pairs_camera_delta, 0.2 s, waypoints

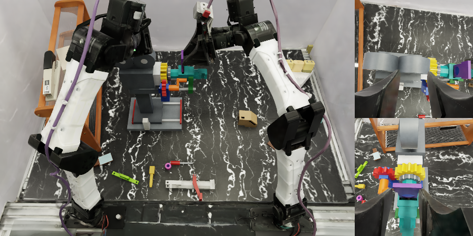R 25 -187 798, -96 14 25, 2 -85 53, 37. L -110 -204 732, 1 -47 88, 99 -14 -8, 37. Camera 921, -4 -52 -85

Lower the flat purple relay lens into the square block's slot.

R: position x=+1 y=+2 z=+1 rotation rx=+1.2 ry=+0.5 rz=+0.2 grip=-37 | L: position x=+0 y=+0 z=+0 rotation rx=+0.0 ry=+0.0 rz=+0.0 grip=+1
